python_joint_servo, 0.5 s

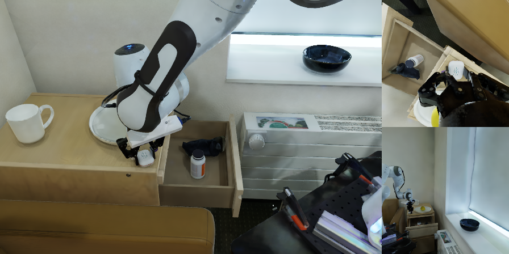R joints 43 46 -8 -105 10 151 30, 518 357 208, 0 0 -100, 6 100 0, 45. Camera -71 564 829, 66 -41 -64, -53 -85 0
arm.servo_j([0.745, 0.800, -0.146, -1.841, 0.166, 2.631, 0.526])
arm.gripper.move(0.045)

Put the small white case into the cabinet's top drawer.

arm.servo_j([0.761, 0.690, -0.176, -1.931, 0.176, 2.607, 0.552])
arm.gripper.move(0.005)
